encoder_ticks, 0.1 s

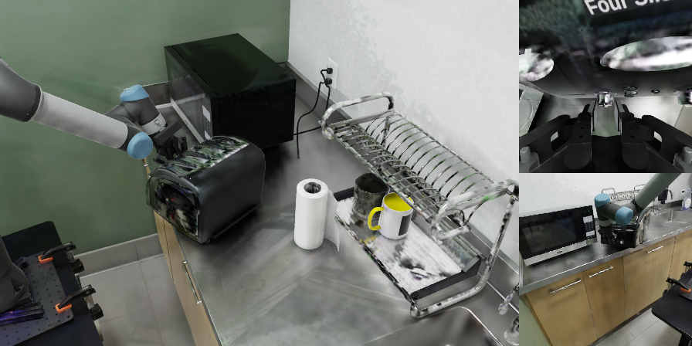R joints -174 -67 107 -148 -111 82, 621 114 64, 32 -33 -89, -94 -24 -25, 22. Camera 122 -1112 1009, 44 67 -60, 83 -55 0
73,1288,3269,361,780,2976,22

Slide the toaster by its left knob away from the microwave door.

61,1299,3262,361,773,2979,0
